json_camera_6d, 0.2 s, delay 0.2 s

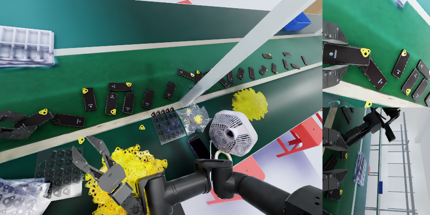R -256 120 508, -70 -71 11, 65 -56 52, 43. L -469 55 544, 4 1 100, 72 69 -4, 48. Camera 691, 34 -40 -85
{"right": {"position": [-0.256, 0.120, 0.508], "rotation": [0.306, -0.435, -0.847, 0.648, -0.557, 0.520], "gripper": 0.043}, "left": {"position": [-0.469, 0.055, 0.544], "rotation": [0.693, -0.720, -0.022, 0.720, 0.693, -0.035], "gripper": 0.048}}

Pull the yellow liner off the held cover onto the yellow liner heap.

{"right": {"position": [-0.258, 0.120, 0.508], "rotation": [0.308, -0.435, -0.846, 0.647, -0.556, 0.521], "gripper": 0.042}, "left": {"position": [-0.448, 0.067, 0.538], "rotation": [0.746, -0.665, -0.034, 0.662, 0.746, -0.078], "gripper": 0.003}}
